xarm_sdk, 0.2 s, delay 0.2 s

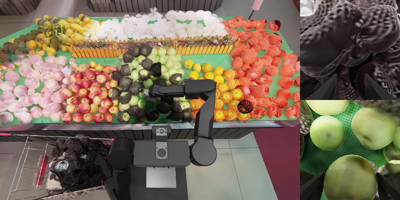R 430 53 63, 24 15 -96, 94 -28 19, 74. L 54 552 -218, 24 73 -64, 97 -21 12, 39. Camera -136 45 1121, 46 1 -89, 0 -100 -1
right.set_servo_cartesian([429.6, 52.6, 63.1, 168.6, -11.9, 76.0])
right.set_gripper_position(626)
left.set_servo_cartesian([54.3, 551.5, -218.5, 169.1, -49.0, 86.2])
left.set_gripper_position(333)

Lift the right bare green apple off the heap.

right.set_servo_cartesian([429.8, 52.5, 63.0, 168.6, -11.9, 76.0])
right.set_gripper_position(562)
left.set_servo_cartesian([64.0, 565.5, -260.1, 172.1, -41.1, 82.9])
left.set_gripper_position(340)
